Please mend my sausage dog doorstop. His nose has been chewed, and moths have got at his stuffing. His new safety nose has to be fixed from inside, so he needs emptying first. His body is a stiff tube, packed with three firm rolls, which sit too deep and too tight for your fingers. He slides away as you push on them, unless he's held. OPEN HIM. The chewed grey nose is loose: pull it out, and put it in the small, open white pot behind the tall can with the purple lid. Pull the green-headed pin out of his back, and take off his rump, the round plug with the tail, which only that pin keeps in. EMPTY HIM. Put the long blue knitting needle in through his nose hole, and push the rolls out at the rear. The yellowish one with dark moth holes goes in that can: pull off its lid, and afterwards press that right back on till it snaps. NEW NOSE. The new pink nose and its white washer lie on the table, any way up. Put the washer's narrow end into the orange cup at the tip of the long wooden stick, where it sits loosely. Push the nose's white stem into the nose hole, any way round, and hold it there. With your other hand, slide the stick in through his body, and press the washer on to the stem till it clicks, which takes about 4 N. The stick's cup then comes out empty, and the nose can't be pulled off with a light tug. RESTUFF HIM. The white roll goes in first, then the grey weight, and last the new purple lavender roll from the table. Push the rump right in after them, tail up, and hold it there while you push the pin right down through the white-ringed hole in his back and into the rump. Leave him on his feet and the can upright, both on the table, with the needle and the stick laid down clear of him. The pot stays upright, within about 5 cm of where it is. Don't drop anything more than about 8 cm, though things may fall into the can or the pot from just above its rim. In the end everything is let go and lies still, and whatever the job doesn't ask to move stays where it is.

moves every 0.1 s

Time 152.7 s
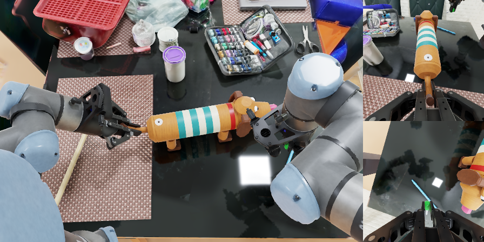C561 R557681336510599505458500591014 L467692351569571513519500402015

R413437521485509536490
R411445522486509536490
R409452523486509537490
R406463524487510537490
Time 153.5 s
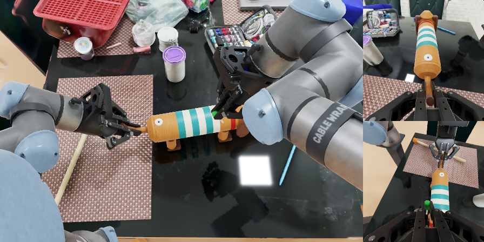C561 R512662346450586486473500596013 L467692351569571513519500402015

R395502526490509538490
R406509523492508534490
R417514519493507530490
R442519512495505522490
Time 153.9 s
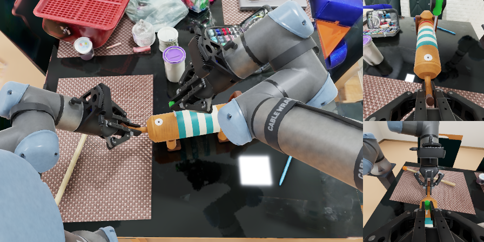C561 R488663352427567486480499598013 L467692351569571513519500402015

R462523507496503515490
R479519503498502508490
R490514501499501504490
R495509500
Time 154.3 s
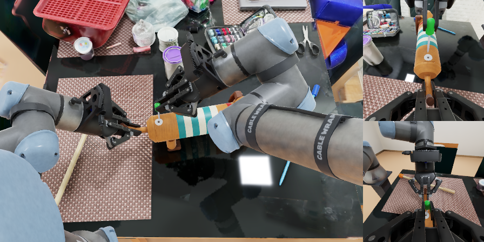C561 R481667353421559486483500598013 L467692351569571513519500402015

R498505500
R499504500
R500503500
R500502500
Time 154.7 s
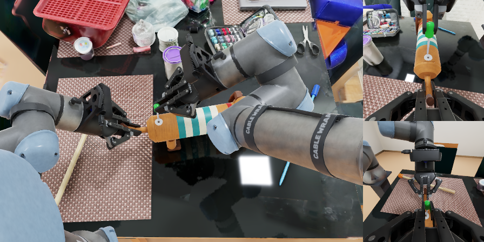C561 R480668353420559486483500599013 L467692351569571513519500402015

hold
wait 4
R500503500
R500506499499499500490
R500508499
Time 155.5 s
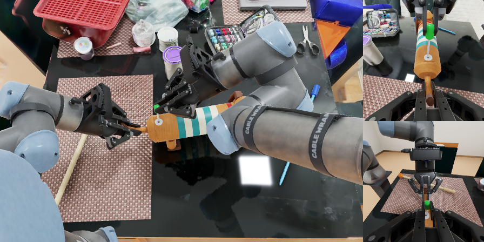C561 R480669353420559486483500598013 L467692351569571513519500402015

R500510499
R500510500
R500510500
R500511500
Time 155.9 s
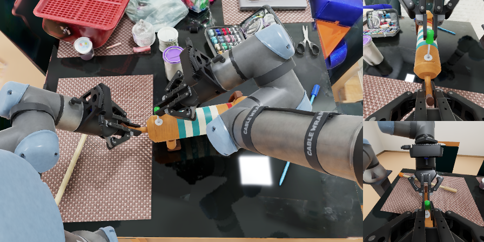C561 R480671353420559485482501598013 L467692351569571513519500402015

R500513500
R500514500
R500515500
R500515500
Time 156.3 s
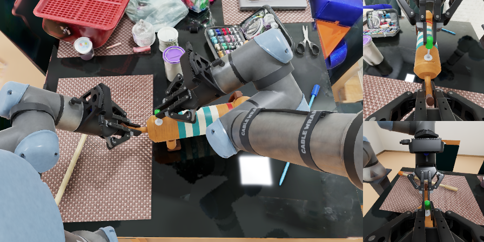C561 R480675353420559485482501598013 L467692351569571513519500402015

R500516500
R500516500
R500516500
R500514500
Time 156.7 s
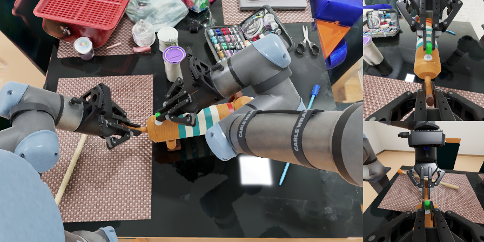C561 R480679353420559485482501598013 L467692351569571513519500402015

R500513500
R500511500
R500510500
R500507500
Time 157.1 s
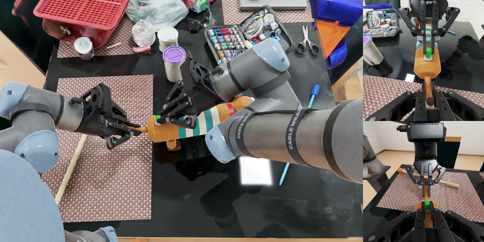C561 R480681353420559485482501598013 L467692351569571513519500402015

R500505500
R500503500
R500503500
R500503500
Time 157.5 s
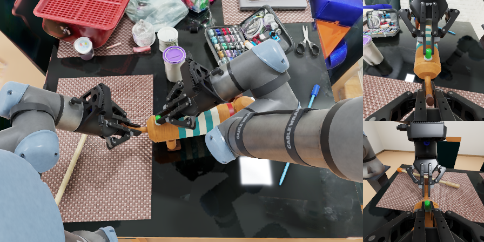C561 R480682353420558485482501598013 L467692351569571513519500402015

R500500500
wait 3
R500500500500500500527 L500500500500500500525
R500500500500500500527 L500500500500500500525
R500500500500500500527 L500500500500500500525
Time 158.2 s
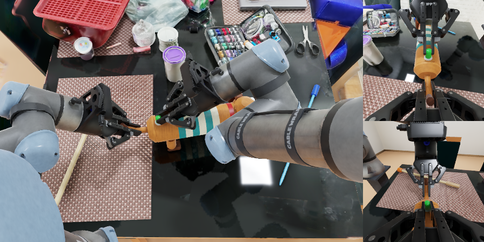C561 R480682353420558485482501598018 L467692351569571513519500402020

R500500500500500500527 L500500500500500500525
R504496501500500500518 L496495499500500500514
R508492502 L493490499
R520479504 L483476497
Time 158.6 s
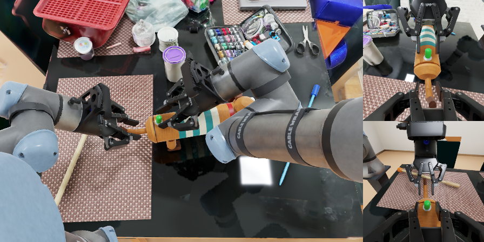C561 R481681353420558485482501598040 L467691351569571513519500402040

R530467506 L474463496
R539458507 L466453494
R544452508 L462446493
R539457507 L466452493
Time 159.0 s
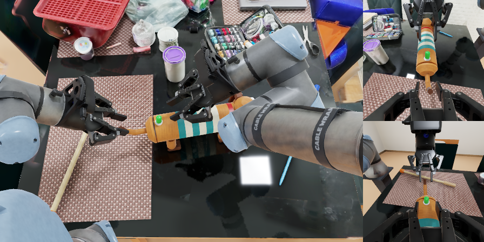C561 R489673355420558484482501598040 L459681350569571513519500402040

R532464506 L472460494
R522475504 L481473496
R513484503 L489484498
R507490502 L494491499
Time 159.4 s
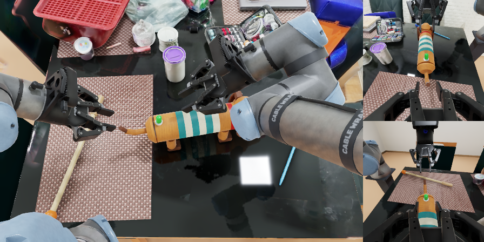C561 R496666356420558484482501598040 L454674348569571513519500402040

R503494501 L497496500
R501496501 L498498500
R500497501
hold
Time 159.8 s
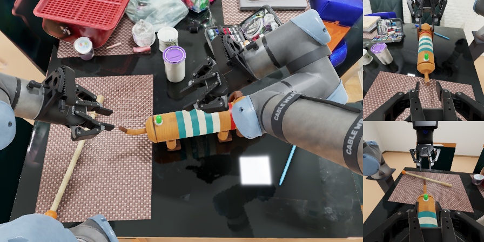C561 R496665356420558485482501598040 L454673348569571513519500402040

hold
hold
hold
hold
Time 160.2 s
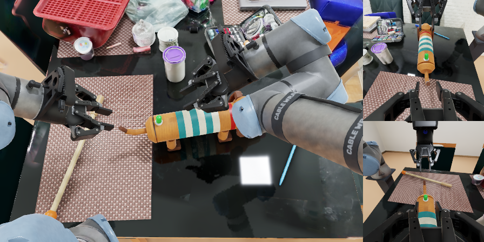C561 R496665356420558485482501598040 L454673348569571513519500402040

hold
hold
hold
hold
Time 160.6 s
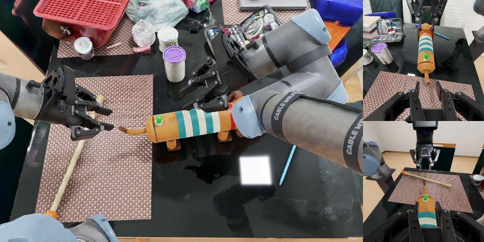C561 R496665356420558485482501598040 L454673348569571513519500402040

hold
hold
hold
hold
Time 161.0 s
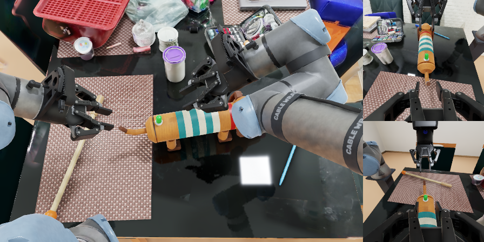C561 R496665356420558485482501598040 L453673348569571513519500402040

done
